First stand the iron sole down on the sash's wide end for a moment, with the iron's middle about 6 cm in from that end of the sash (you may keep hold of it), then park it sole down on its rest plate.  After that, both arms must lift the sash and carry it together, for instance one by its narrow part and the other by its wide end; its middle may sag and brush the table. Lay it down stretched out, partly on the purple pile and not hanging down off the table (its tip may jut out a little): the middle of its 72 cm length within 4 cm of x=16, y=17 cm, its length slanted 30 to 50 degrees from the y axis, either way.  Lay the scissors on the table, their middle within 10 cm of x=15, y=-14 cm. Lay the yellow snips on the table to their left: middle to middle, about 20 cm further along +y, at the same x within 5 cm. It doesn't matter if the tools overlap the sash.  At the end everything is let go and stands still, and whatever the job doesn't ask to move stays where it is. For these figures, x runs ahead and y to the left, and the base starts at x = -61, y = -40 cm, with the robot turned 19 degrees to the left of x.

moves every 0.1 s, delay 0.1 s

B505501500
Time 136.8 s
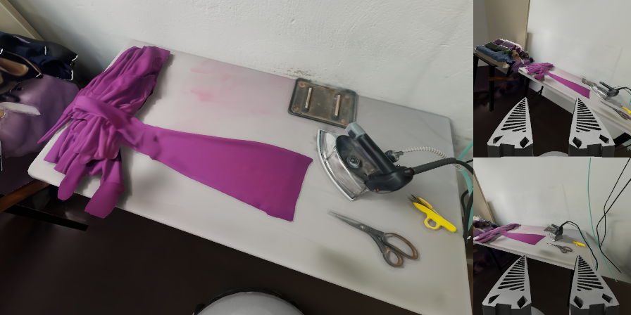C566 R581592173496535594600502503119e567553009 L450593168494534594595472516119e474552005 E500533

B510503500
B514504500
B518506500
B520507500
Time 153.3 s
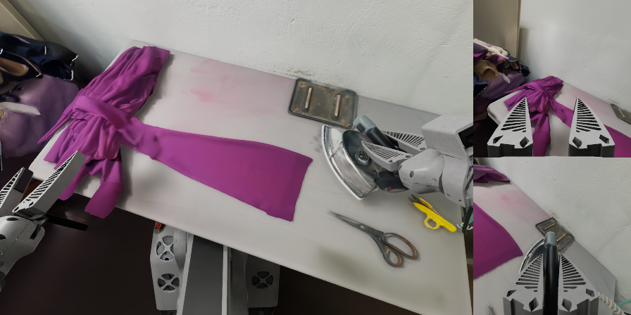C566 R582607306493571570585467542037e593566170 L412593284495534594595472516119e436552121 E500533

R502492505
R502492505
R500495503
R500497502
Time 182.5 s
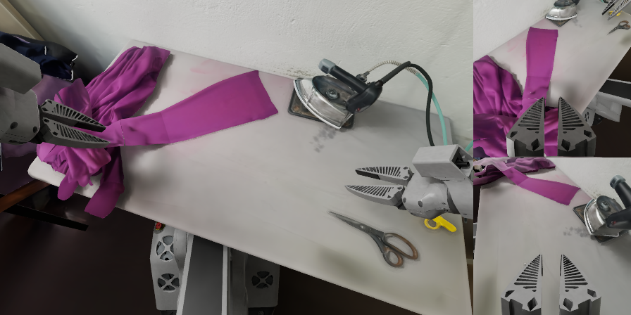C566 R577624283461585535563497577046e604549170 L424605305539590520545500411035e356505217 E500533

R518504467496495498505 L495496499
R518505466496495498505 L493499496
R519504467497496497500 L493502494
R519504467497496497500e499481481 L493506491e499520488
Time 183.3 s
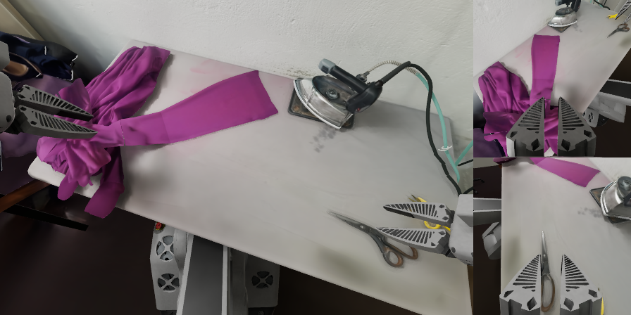C566 R591626260463590523553500585051e603539158 L421600304539589522545502411035e356510212 E500533

R509506484499499499505e502481493 L496507495
R507508488499499499505e503480495 L497502500
R503511485 L497501501
R503508489 L497501500
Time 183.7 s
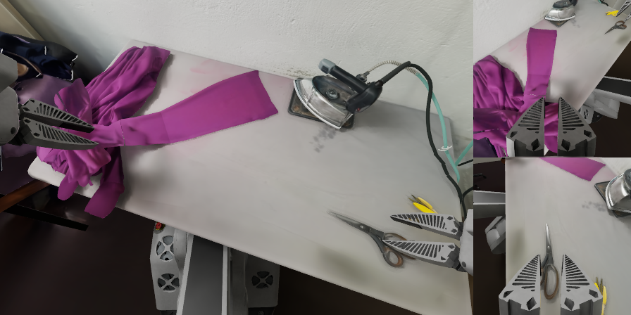C566 R594628255464591522552500586055e603535156 L421601303539590520545500411035e356511212 E500533

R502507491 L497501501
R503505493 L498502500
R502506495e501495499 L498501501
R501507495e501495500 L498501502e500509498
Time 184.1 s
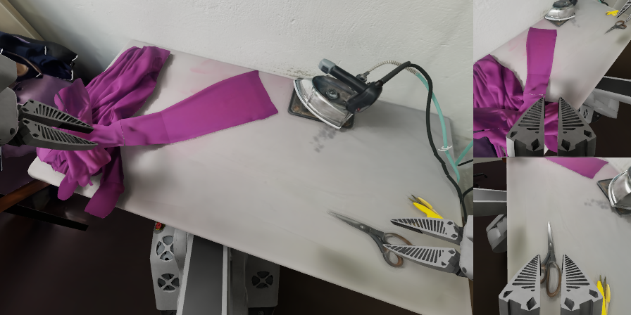C566 R594630254464591522552500586055e603534155 L420602302539590520545500411035e356511212 E500533

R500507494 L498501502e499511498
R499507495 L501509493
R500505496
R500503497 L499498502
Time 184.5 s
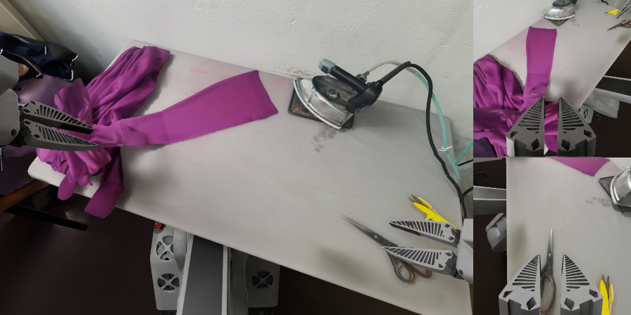C566 R594631253464591522552500586055e603533155 L420602302539590520545500411035e355513212 E500533

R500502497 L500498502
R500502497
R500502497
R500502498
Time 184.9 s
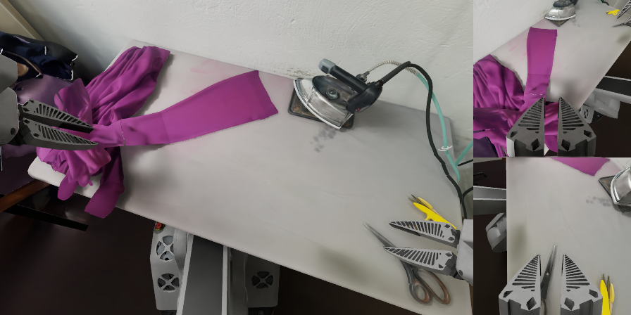C566 R594631253464591522552500586055e603533154 L420602303539590520545501411035e355514212 E500533

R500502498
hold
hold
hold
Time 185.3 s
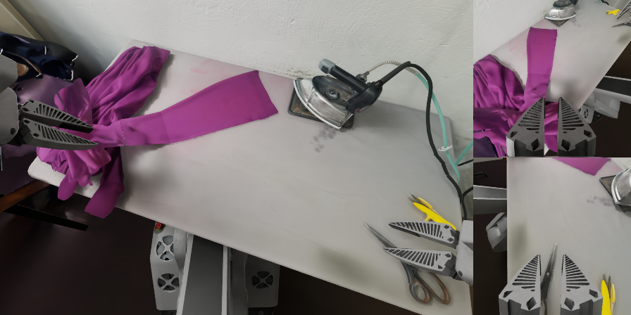C566 R594632252464591521551500586055e602533153 L420602303539590520545501411035e355514212 E500533

R504501496500502500500
R507501492500505500500
R513501484499511500500
R515500480499514500500
R513499485500511499500
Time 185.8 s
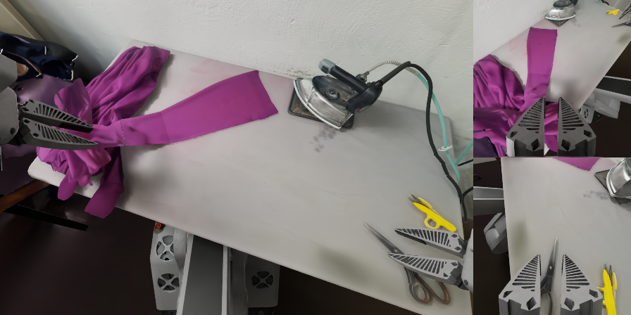C566 R599633247466591525561501579055e600533149 L420602303539590520545501411035e355514212 E500533

R511498488500510499500
R510498490500509500500e488505486
R509499490500508500500e488507488
R507499493500507500500
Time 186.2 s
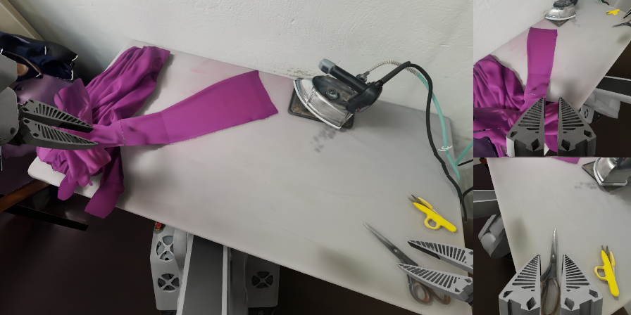C566 R603632242470591529570500572055e595533143 L420602303539590520545501411035e355514212 E500533

R505500494500506500500
R504499496500504500500
R503499497500504501500
R503499497500504501500
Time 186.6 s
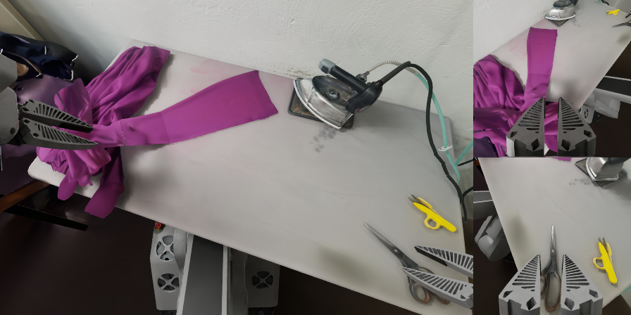C566 R605632240472591530574500567055e593533140 L420602303539590520545501411035e355514212 E500533

R504499496500504500500
R504499496500504500500
R502499498e495505496
Re496506498
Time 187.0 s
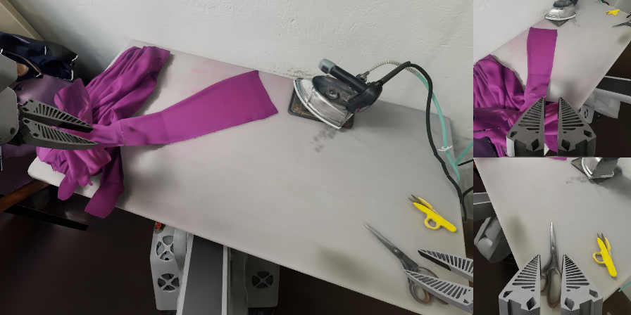C566 R606633238473591531577501564055e591534138 L420602303539590520545501411035e355514212 E500533

hold
hold
hold
hold
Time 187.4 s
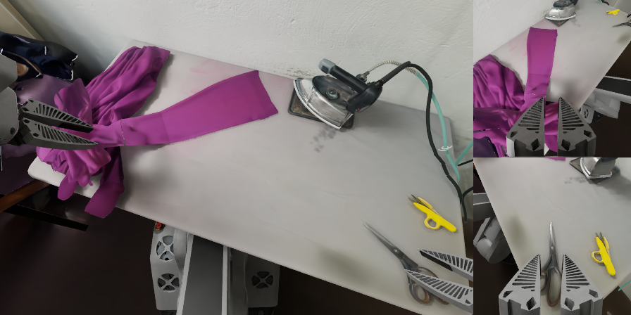C566 R606632238473591532577500564055e591535138 L420602303539590520545501411035e355514212 E500533

hold
hold
hold
R502502497
R505504495500498500500
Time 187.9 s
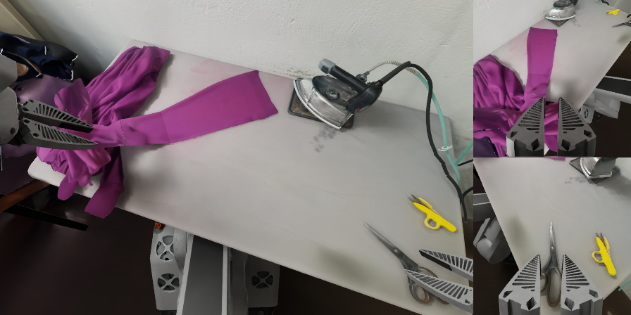C566 R606633238473591531577501564055e591535138 L420602303539590520545501411035e355514212 E500533

R504509498
R500512502501497500500
R499511505
R500509505
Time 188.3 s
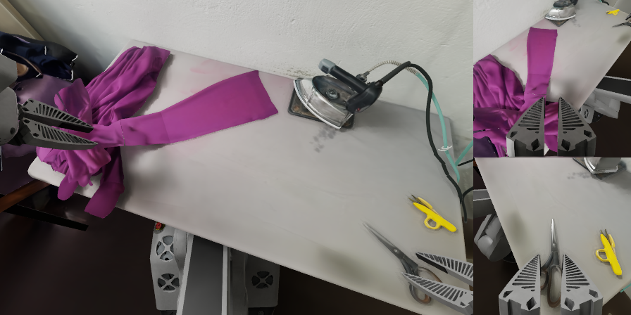C566 R607637237472591531575501566055e591536139 L420602303539590520545501411035e355514212 E500533

R501506504
R501503503
R501501502
R501501502
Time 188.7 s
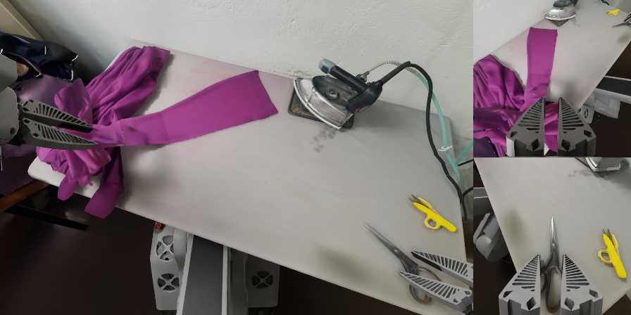C566 R607639237472591531575501566055e591537139 L420602303539590520545501411035e355514212 E500533

R501501502
R501500502
R501500502501500500460
R501500502501500500460
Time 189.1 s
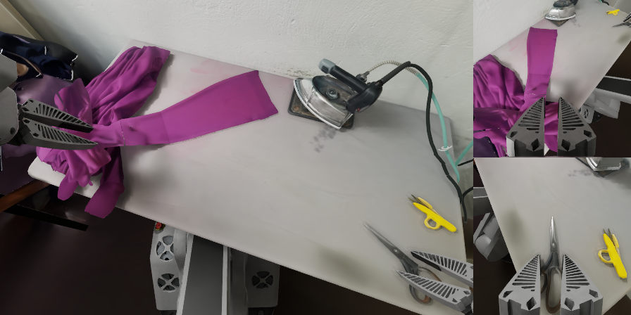C566 R607639238472591531575501566038e591537140 L420602303539590520545501411035e355514212 E500533

R500500501500500500462
R500500501500500500468
R500500500500500500468
R500500500500500500468
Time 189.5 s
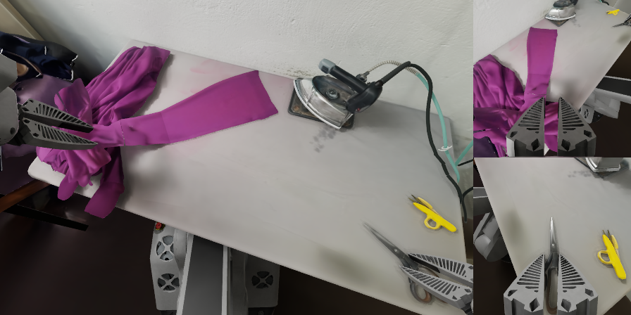C566 R607639238472591531575500566032e591537140 L420602303539590520545501411035e355514212 E500533

R500495500
R500491500
R500481500
R500475499
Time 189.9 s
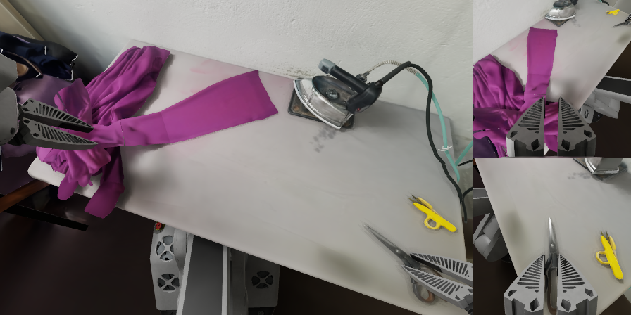C566 R607635238472591532575500567030e591536139 L420602303539590520545501411035e355514212 E500533

R499479498
R499486497
R500492498
R500496499
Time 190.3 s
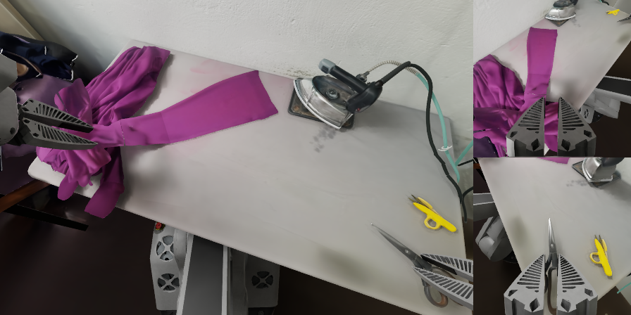C566 R607629238472591531575500567030e591534138 L420602303539590520545501411035e355514212 E500533

hold
hold
hold
hold
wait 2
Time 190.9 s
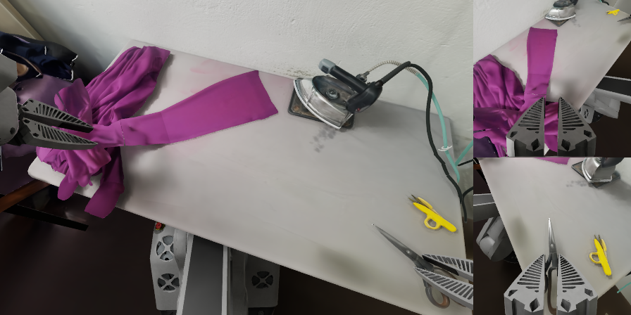C566 R607629238472591531575500566030e591534138 L420602303539590520545501411035e355514212 E500533

hold
R496498502
R492496505
R485492511
R480488516
R475486518
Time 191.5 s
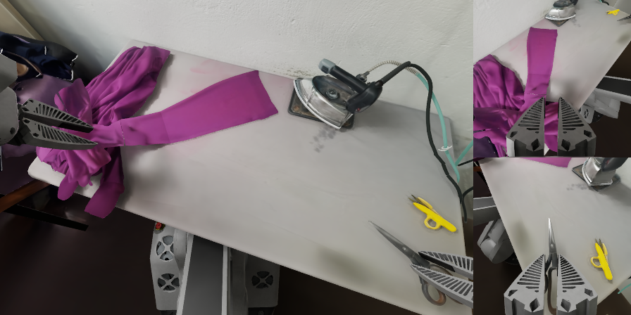C566 R601626242472591531575501566030e592533139 L420602303539590520545501411035e355514212 E500533

R474486519
R473489520
R472492522
R471495523
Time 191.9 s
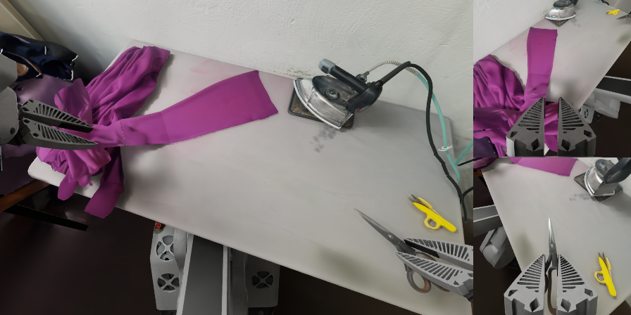C566 R590621248472591531575501566030e595534142 L420602303539590520545501411035e355514212 E500533

R471497524
R470499523
R469500522
R469500523
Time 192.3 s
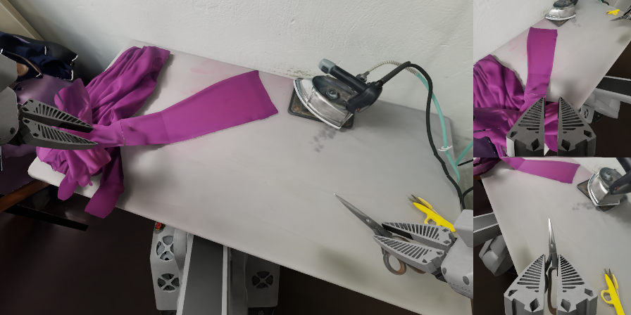C566 R579621256472591531575501566030e598538149 L420602303539590520545501411035e355514212 E500533

R469500524
R470500524
R470499524
R470498524
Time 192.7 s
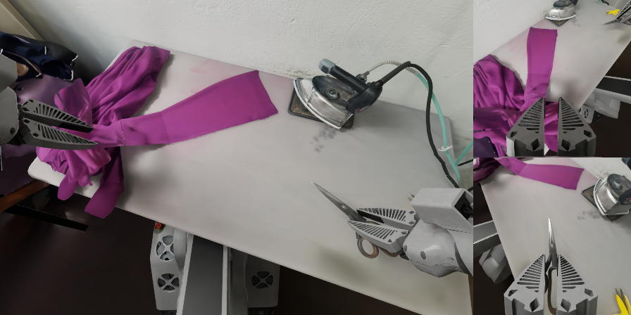C566 R567621264472591531575501566030e602543161 L420602303539590520545501411035e355514212 E500533

R471497525
R472497526
R473496528
R473495529e508505547
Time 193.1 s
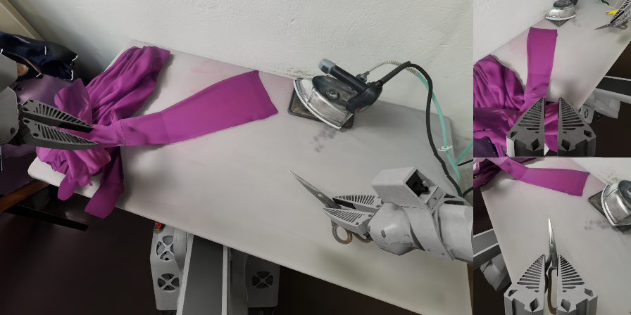C566 R554622271471591529575503566030e605549175 L420602303539590520545501411035e355514212 E500533

R475494530e509497547
R477497528
R478497528
R481495530502501498490e510473538
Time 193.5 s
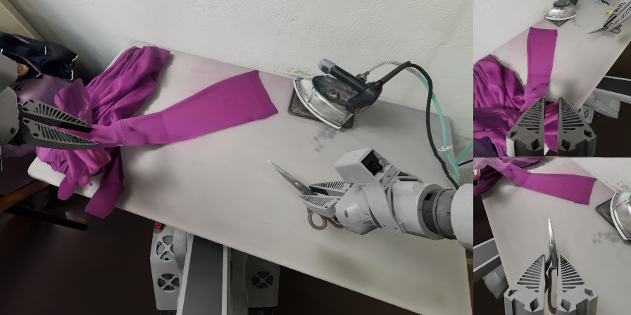C566 R542622278471591529575503566030e607548191 L420602303539590520545501411035e355514212 E500533

R481495530503501499490e510464534
R482500524
R482503518
R483502520
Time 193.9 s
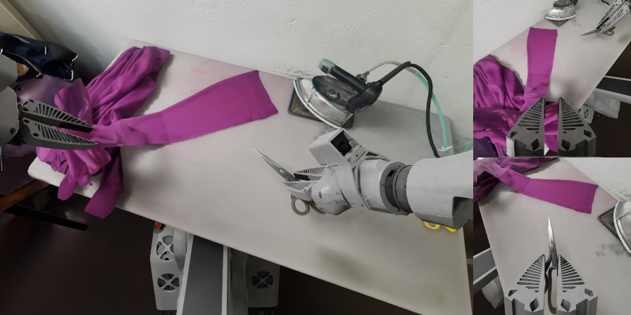C566 R533624283471592528575503566030e609540204 L420602303539590520545501411035e355514212 E500533

R483493530504500499490
R480487537506500499490e489533537
R476486539506500500490e483543538
R476490533505499500490e482538533
